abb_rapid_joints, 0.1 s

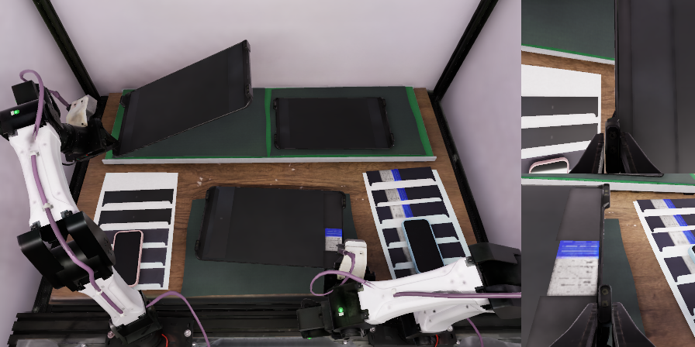R joints 93 77 44 -75 56 107, 131 -151 127, 84 -14 -52, -11 -99 8, 9. L joints 25 99 105 -78 32 11, 368 380 260, 48 -36 -80, 4 -90 43, 9. Camera -161 38 953, 54 0 -84, -2 -100 -1
T_ROB_R: MoveAbsJ [93.1,77.5,43.5,-74.6,56.4,106.5], vmax, fine, tool0;
T_ROB_R: g_MoveTo 9.2;
T_ROB_L: MoveAbsJ [25.3,98.6,105.0,-77.6,32.4,10.7], vmax, fine, tool0;
T_ROB_L: g_MoveTo 9.4;

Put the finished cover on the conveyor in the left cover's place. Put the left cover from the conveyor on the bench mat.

T_ROB_R: MoveAbsJ [92.9,76.0,44.6,-73.6,58.1,107.1], vmax, fine, tool0;
T_ROB_R: g_MoveTo 0.0;
T_ROB_L: MoveAbsJ [25.3,98.2,105.1,-77.5,34.8,10.9], vmax, fine, tool0;
T_ROB_L: g_MoveTo 0.0;
